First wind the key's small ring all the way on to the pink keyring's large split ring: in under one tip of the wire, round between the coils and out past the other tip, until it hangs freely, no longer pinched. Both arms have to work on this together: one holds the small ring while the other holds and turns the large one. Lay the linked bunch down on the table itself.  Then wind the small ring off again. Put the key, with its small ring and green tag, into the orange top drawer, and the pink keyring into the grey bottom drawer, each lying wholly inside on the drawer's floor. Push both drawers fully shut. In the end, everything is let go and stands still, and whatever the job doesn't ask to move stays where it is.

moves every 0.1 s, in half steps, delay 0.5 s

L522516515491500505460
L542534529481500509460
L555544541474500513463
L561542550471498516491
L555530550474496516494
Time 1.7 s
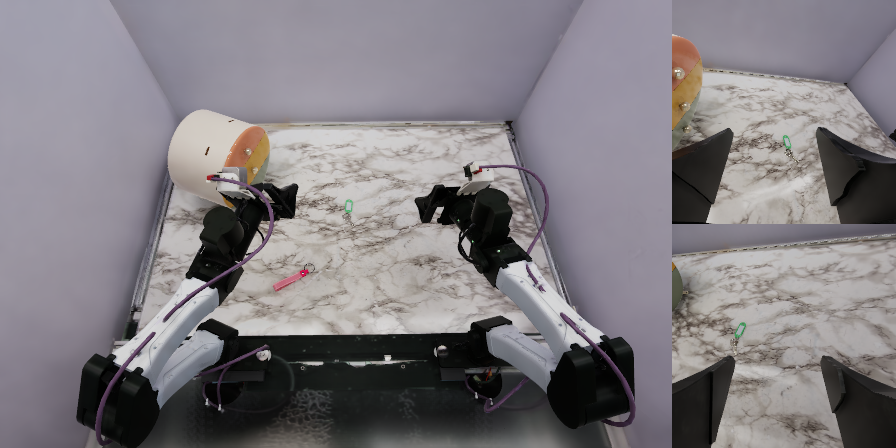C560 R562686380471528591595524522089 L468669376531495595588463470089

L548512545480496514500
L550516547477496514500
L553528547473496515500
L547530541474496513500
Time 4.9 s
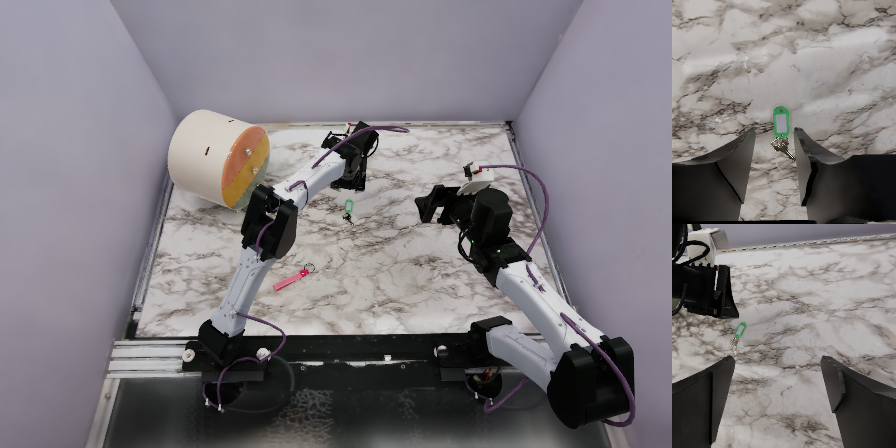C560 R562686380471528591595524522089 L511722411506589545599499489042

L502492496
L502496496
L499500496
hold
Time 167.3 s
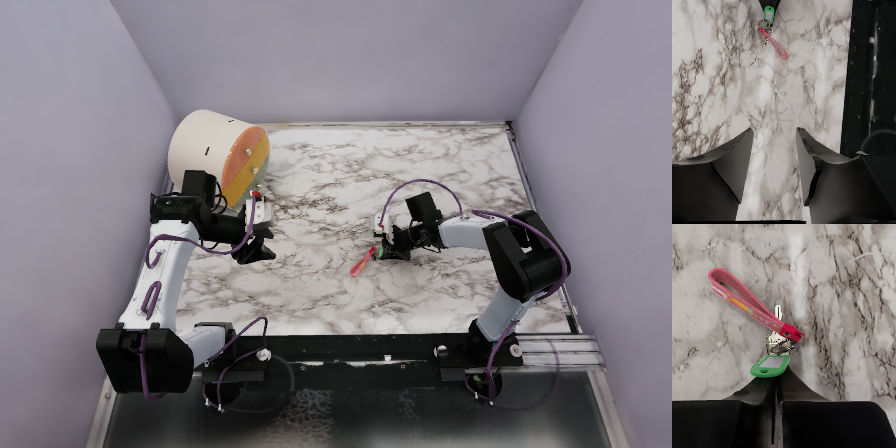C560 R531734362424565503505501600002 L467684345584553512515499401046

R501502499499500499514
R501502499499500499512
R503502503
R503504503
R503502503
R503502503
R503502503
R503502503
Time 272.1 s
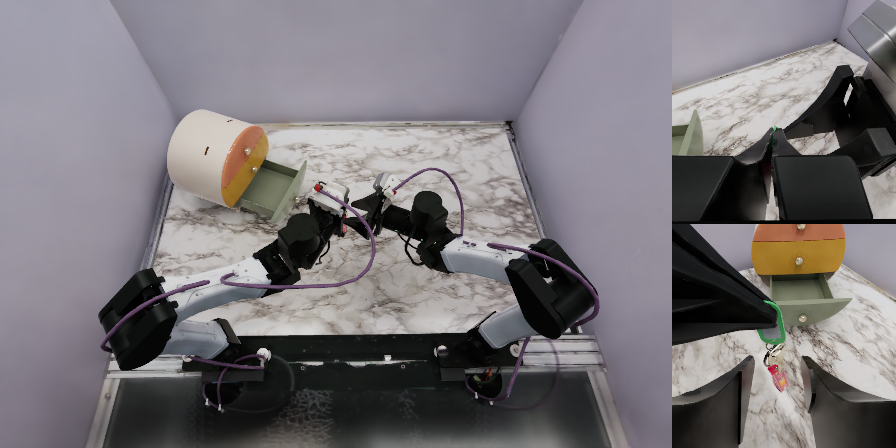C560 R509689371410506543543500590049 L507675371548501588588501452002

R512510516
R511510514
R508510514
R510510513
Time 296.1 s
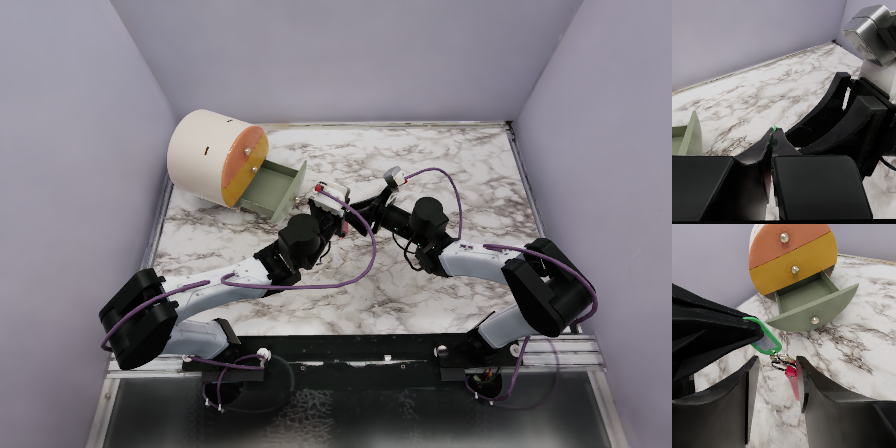C560 R509687371415500553551529581039 L508675371548501588588501452002

R516518496510502485500
R514518495506502489500
R513518493502502490500
R513518493500502492500
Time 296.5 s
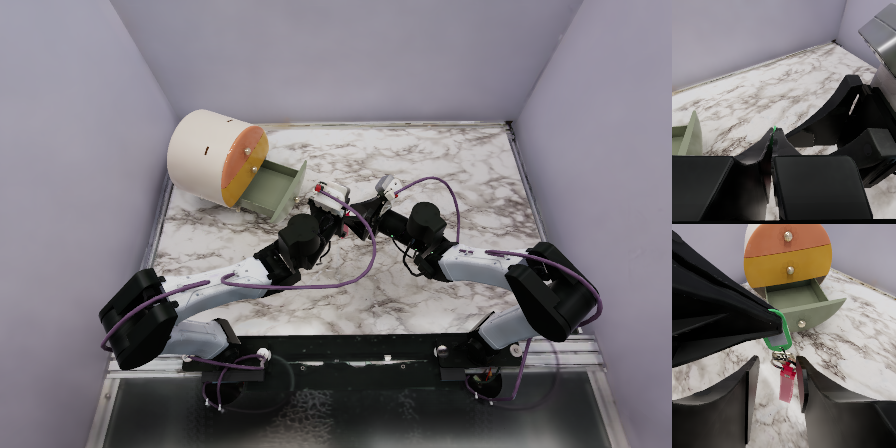C560 R508687370415500553553503585039 L508675371548501588588501452002

R510514493499502493500
R507510496
R503506497
hold
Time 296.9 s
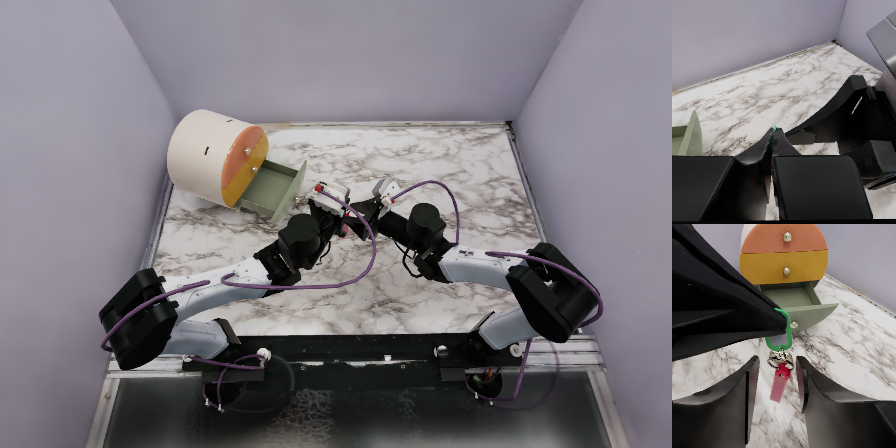C560 R509687370416501554554497584039 L508675371548501588588501452002

hold
hold
hold
hold
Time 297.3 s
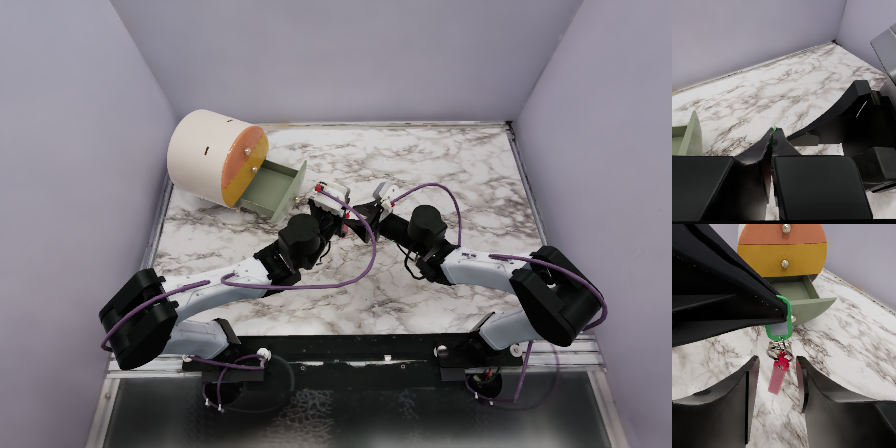C560 R510689369416503554554495584039 L508675371548501588588501452002

R499498499504510499500
R497498500509522495500
R499498499512534492500
R501494504516542491500
R507496516513536493500
R508496526509526495500
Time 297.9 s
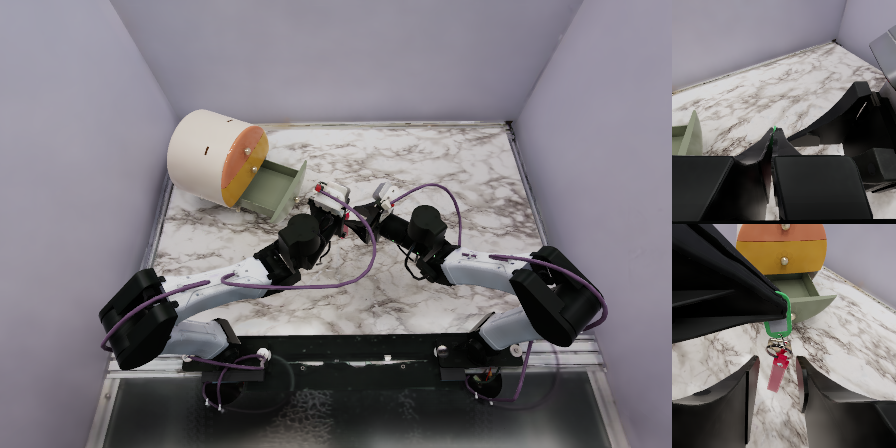C560 R510689369417504555555495583039 L508675371548501588588501452002

R506496533504518499500
R499496531503512500500
R494496525503506500500
R492486521506504503500
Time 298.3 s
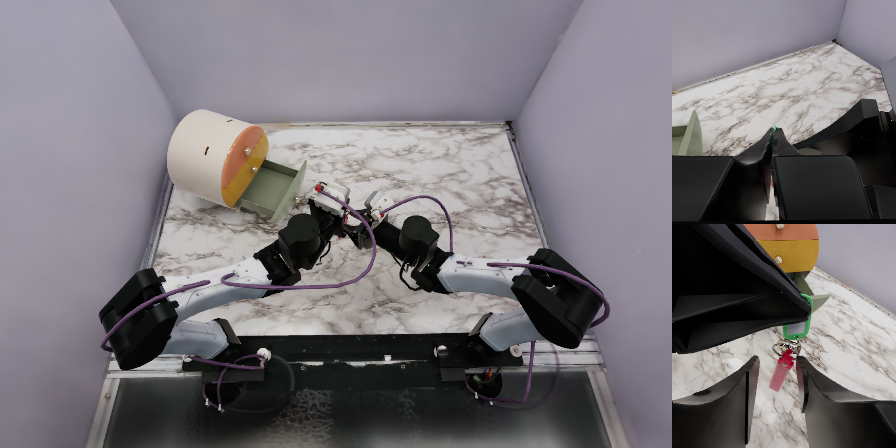C560 R507689366424504565564488576039 L508675371548501588588501452002

R491478520506502506500
R492476518506502506500
R492476518506502506500
R492476518506502506500
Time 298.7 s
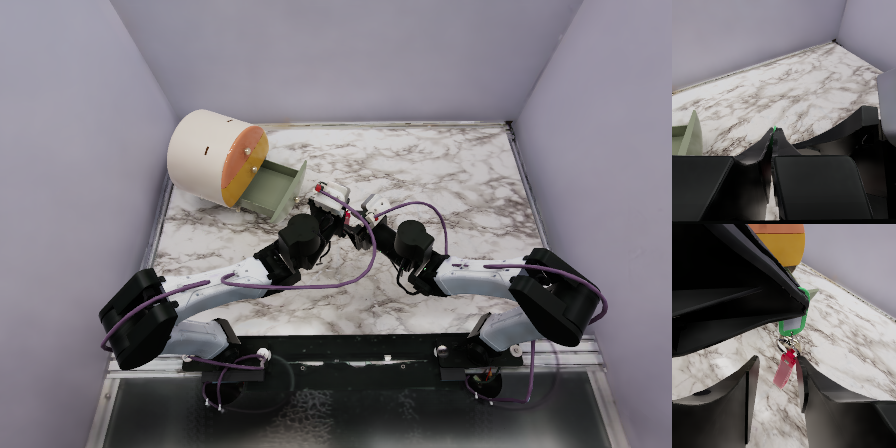C560 R508692368428506569568486572039 L508675371548501588588501452002

R493478515506502506500
R495486510
R498492504
hold
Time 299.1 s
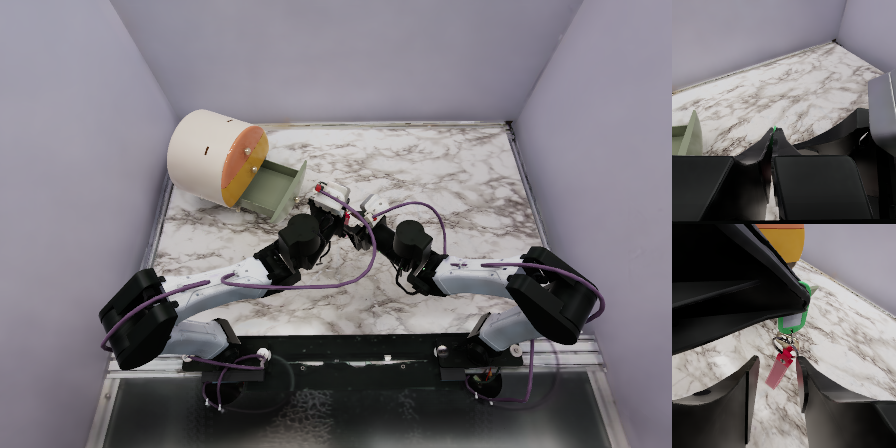C560 R508692368428507569568486572039 L508675371548501588588501452002

hold
hold
hold
hold
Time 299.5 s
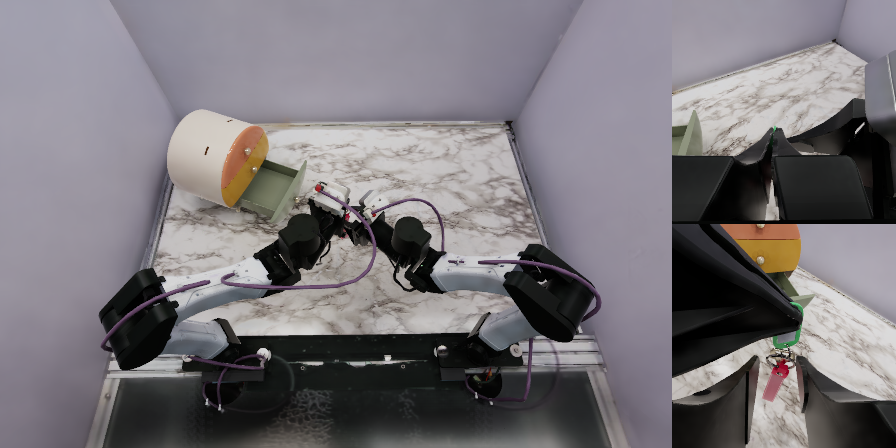C560 R507689370429503570569486571039 L508675371548501588588501452002

hold
hold
hold
hold
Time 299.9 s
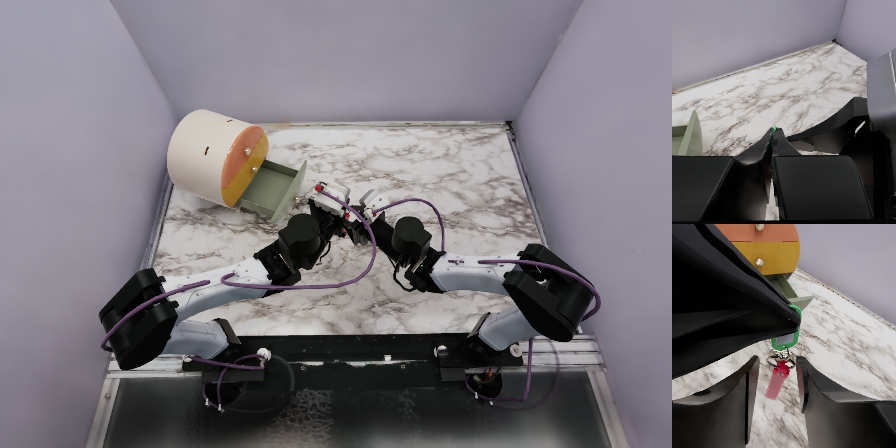C560 R507689370429503570569486571039 L508675371548501588588501452002

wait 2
R501500501500510500500
R503500503500520500500
R503502503500518500493
R500502500499512499493
R501504501499508499495
R499504499
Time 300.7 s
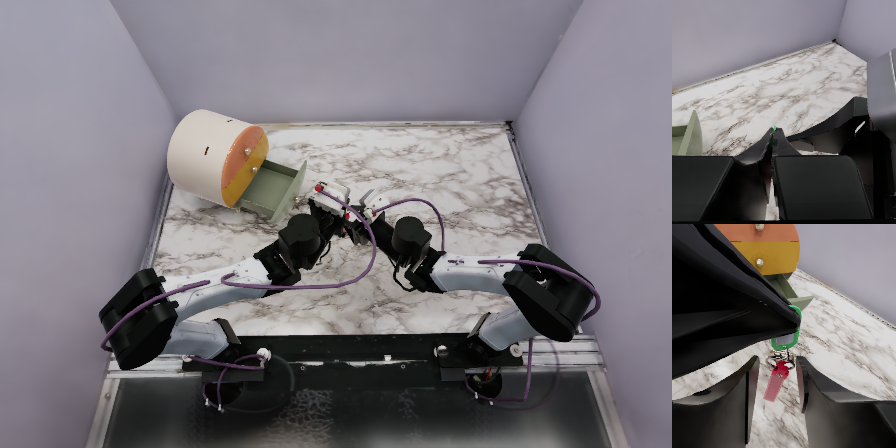C560 R507689371429503571570486570039 L508675371548501588588501452002

R497506497
R499508496
R496508496
R496508496
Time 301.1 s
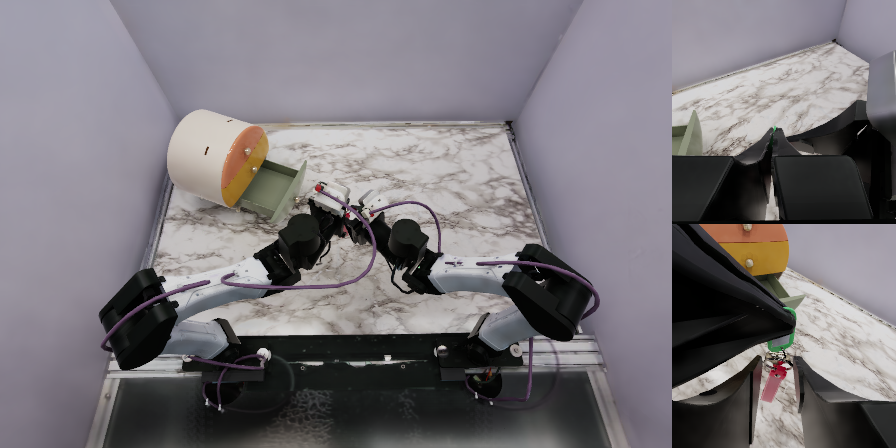C560 R508688371435502576575485565033 L508675371548501588588501452002

R497508497
R499506499
hold
R501502499500498500492
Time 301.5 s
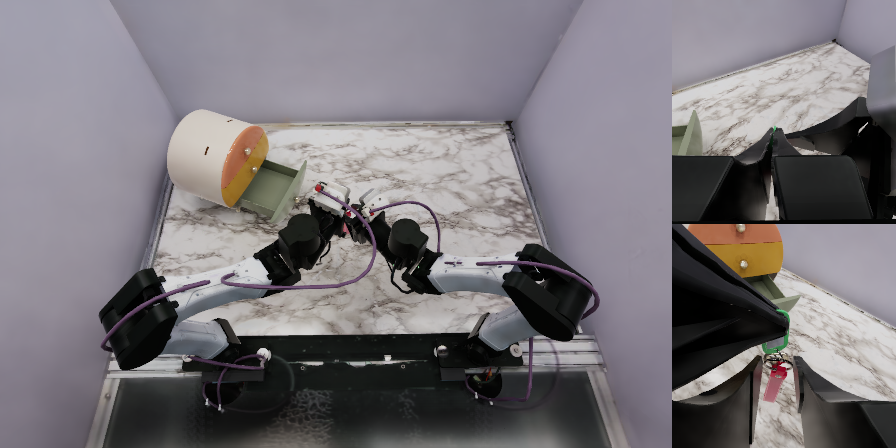C560 R508688372436502577576485563033 L508675371548501588588501452002

R500502497500498500492
R500502497500498500489
R500502497500498500491
R500502497500498500492
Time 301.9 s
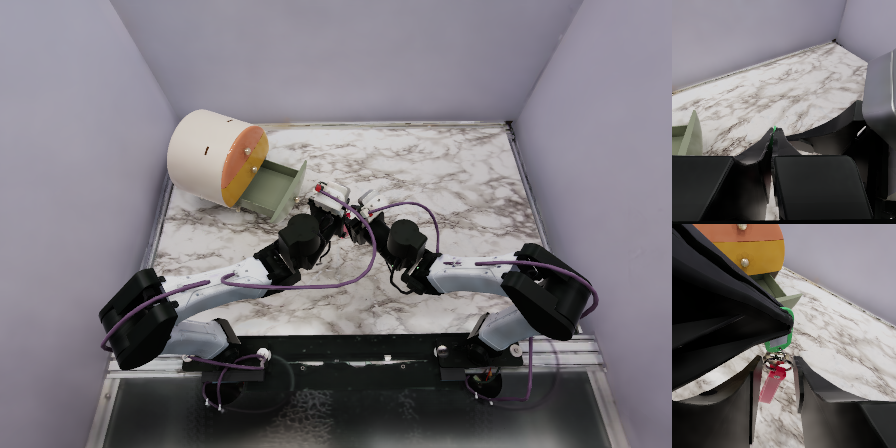C560 R508689371436503577576485564033 L508675371548501588588501452002

R501502499500498500492
hold
hold
R499502496
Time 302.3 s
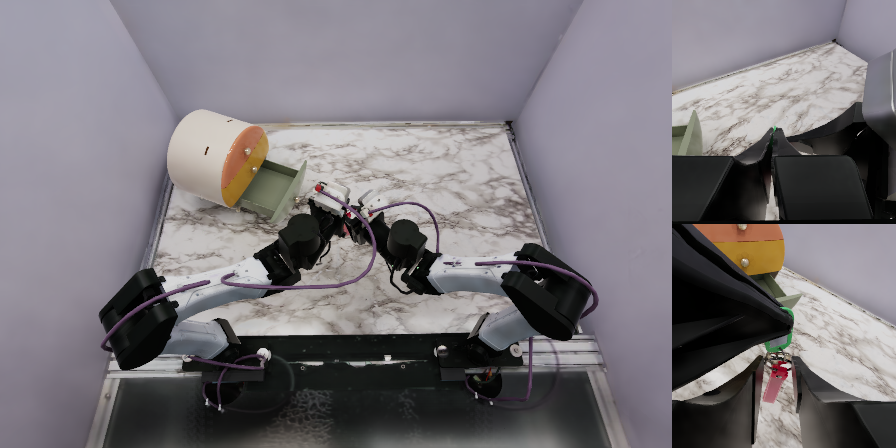C560 R508689371436503577576485564030 L508675371548501588588501452002

hold
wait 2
R504498496493492507490
R506496494485484514490
R512490492477478522490
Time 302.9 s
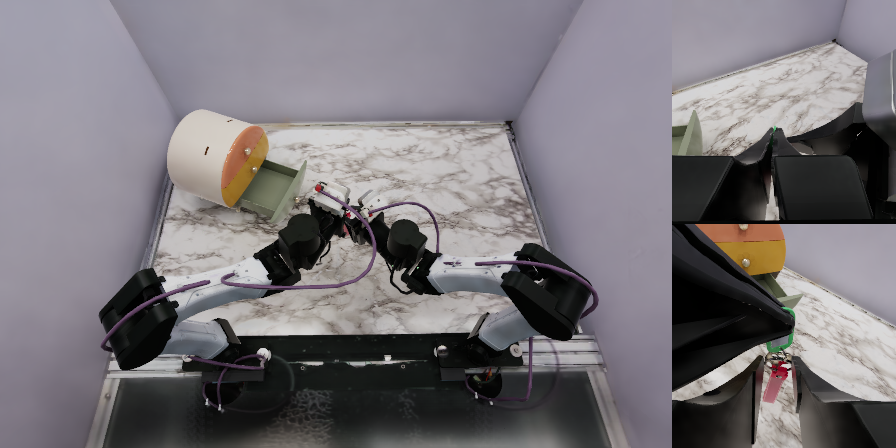C560 R508689371435503576575485564030 L508675371548501588588501452002

R516488493471474528490
R513488490465476533490
R506492489461478534490
R500498489457482536490
R502498493457484536490
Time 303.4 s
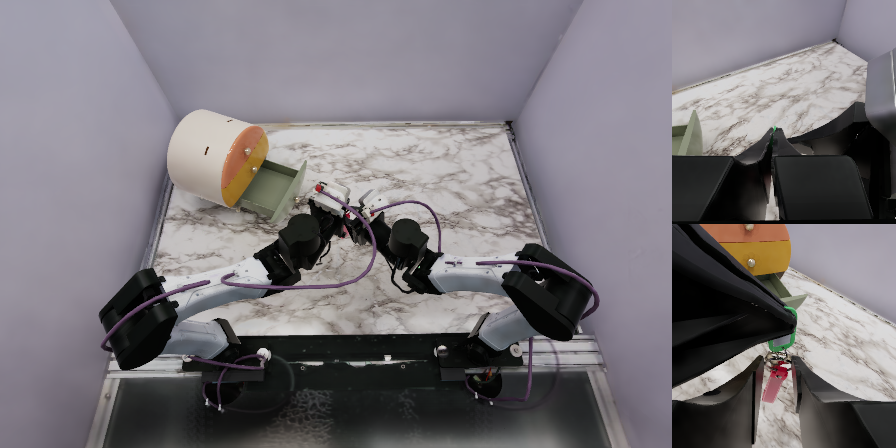C560 R508689371432503573572490568030 L508675371548501588588501452002

R502498496454488536490
R504498499454488536490
R501500501454488536490
R500502503452488534490
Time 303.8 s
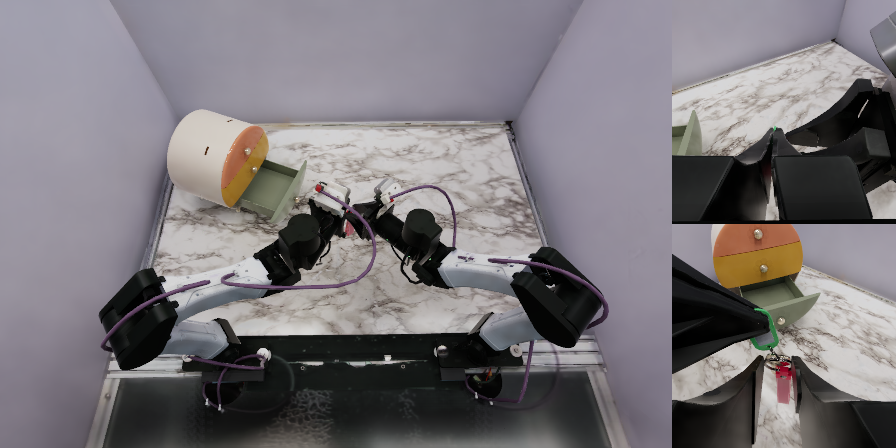C560 R510687371425503566566510575030 L508675371549501587587501451002

R498502504452488534490
R498498504452488534490 L496500501
R500496506454490533490 L494500503
R500496508454490533490 L494500503
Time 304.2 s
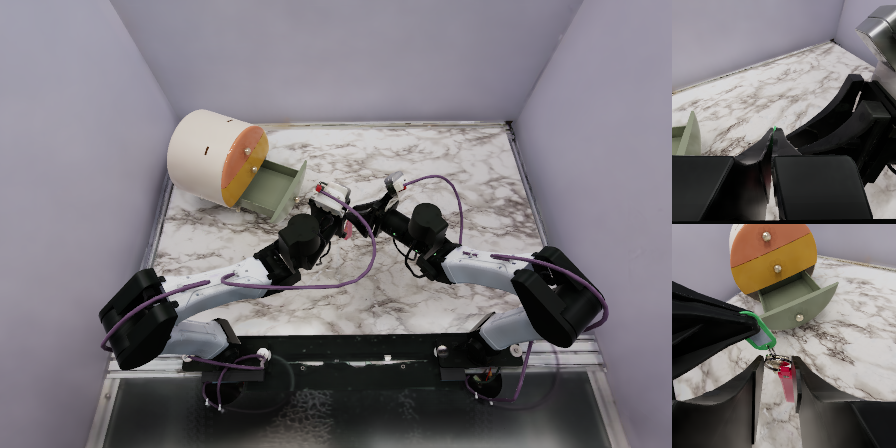C560 R511687371421503561558534574030 L508675371549501587587501451002

R500496508464494523490 L494500503
R500496508476496515490 L494500503
R500496508486498508490 L494500503
R501496510491500505490 L494500503
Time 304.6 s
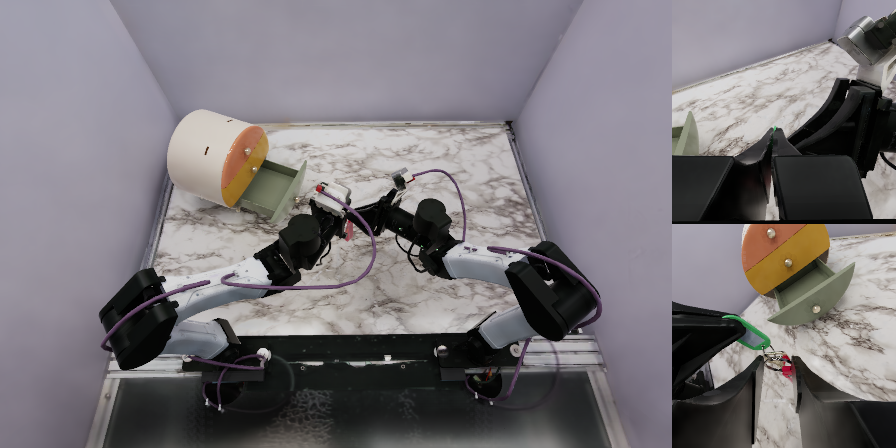C560 R511689371417503556548557567030 L509675370550501587587500450002

R500496511493502504490 L494500503
R500496511494502503490 L494500503
R500496511 L496500501
R500496508
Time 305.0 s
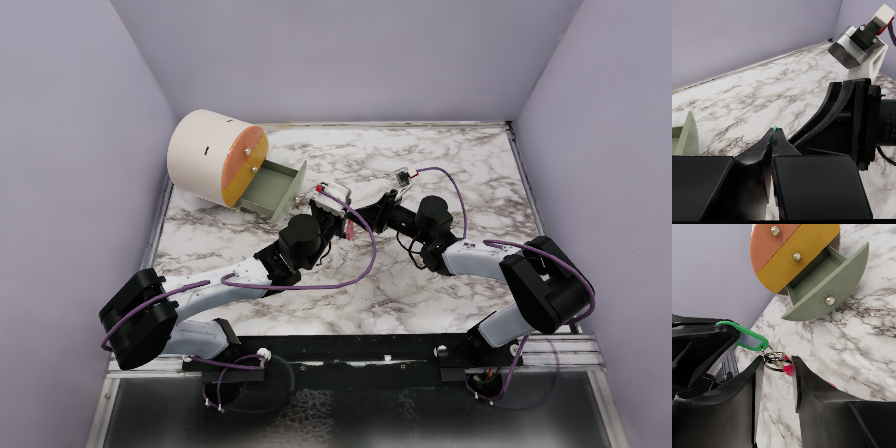C560 R511689371415503553540569561030 L509675370550501587587500450002

R500498506
hold
hold
hold
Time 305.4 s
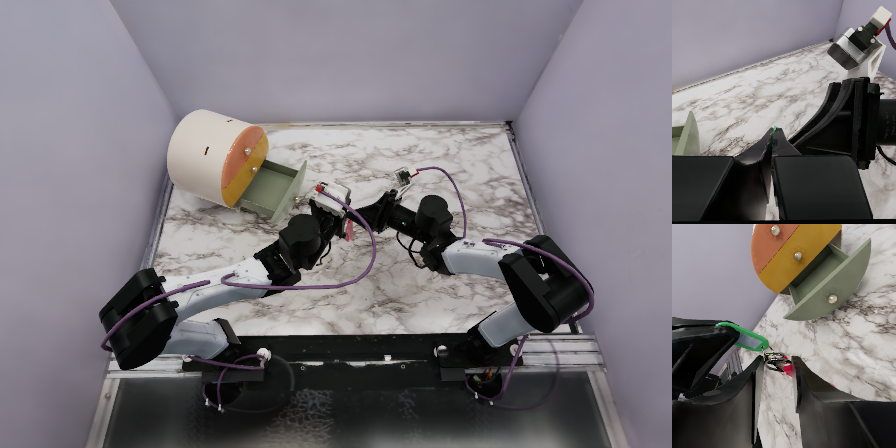C560 R511688371415503553539571559030 L508675371549501587587500451002

R501498501500500500509
hold
hold
hold
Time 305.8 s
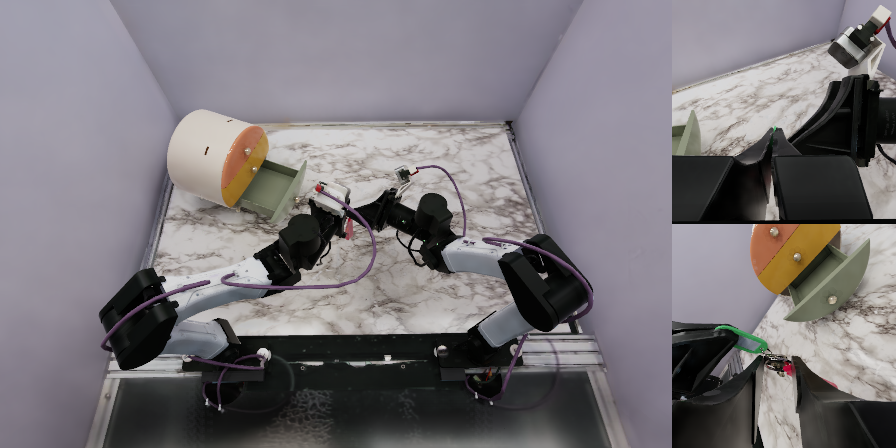C560 R511688372415503553539571558030 L508675371549501587587500451002

hold
hold
hold
hold
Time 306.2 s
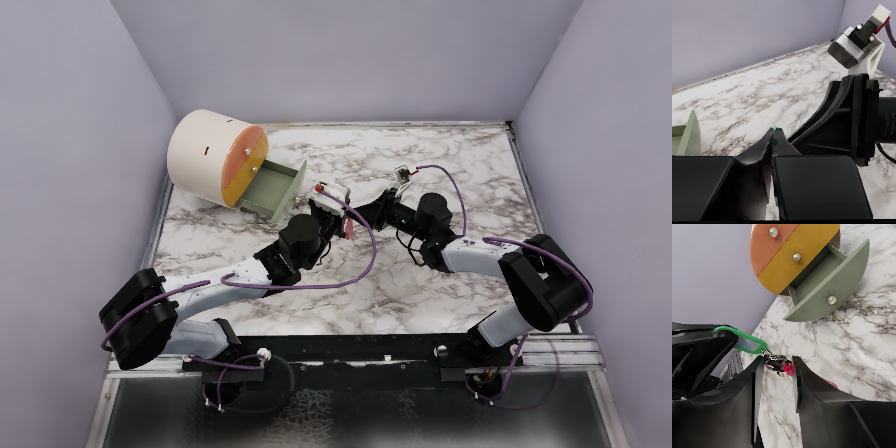C560 R511688372415504553539571558030 L508675371549501587587500451002

hold
hold
hold
R501500501501502501490
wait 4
R501496499
R501492499
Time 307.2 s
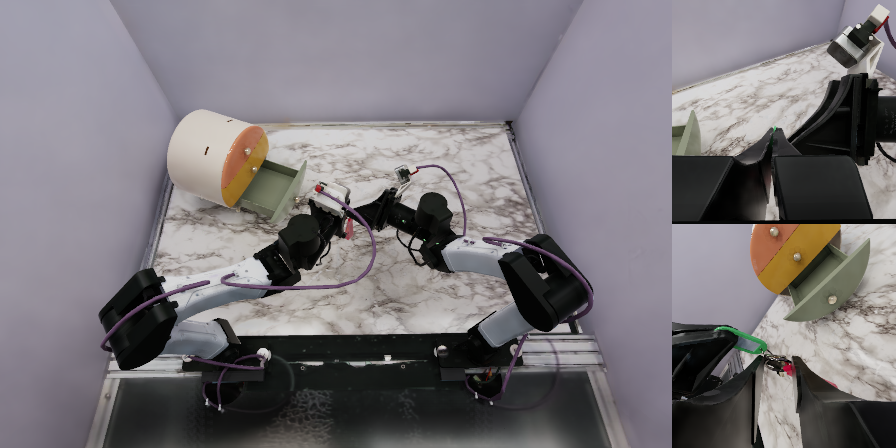C560 R511688372415504553539571558030 L508675371549501587587501451002

R503490497500498500490
R503488497
R503488497
R503488497
R503488497
R503488497
R501488499
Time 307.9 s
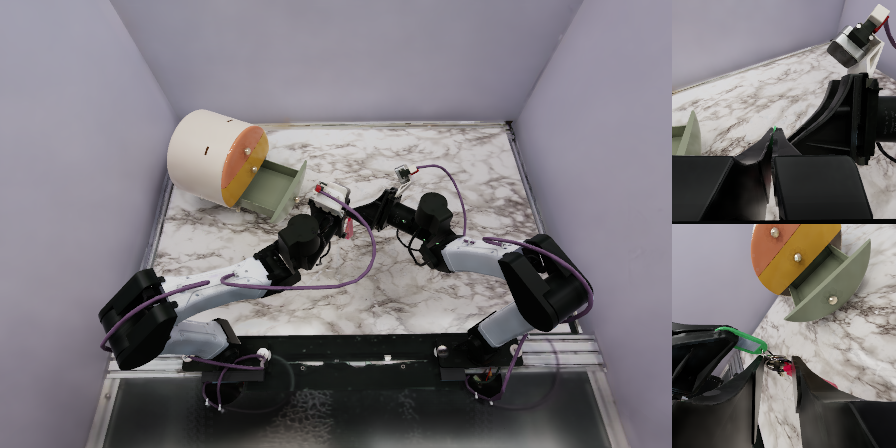C560 R511688372415503553539571558030 L508675370549501587587501451002

R501490499 L497502503
R500492500 L497504503
R500494500 L497504503
R500494500 L496504501
